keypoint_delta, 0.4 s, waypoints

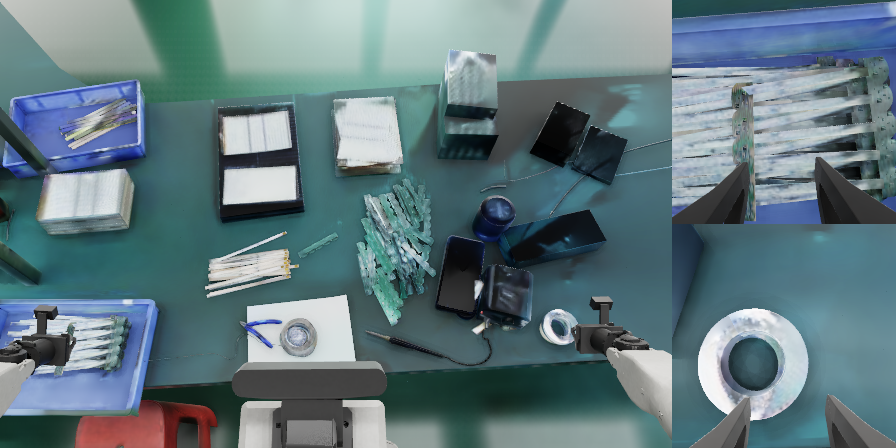R 638 1276 369, -1 86 51, 100 0 2, 45. L -676 1237 330, 2 88 48, 100 1 -6, 40. Camera 1368, 0 88 47, 100 0 0

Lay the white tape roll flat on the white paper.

R514500500495500500504501499 L500500500505500500496500500
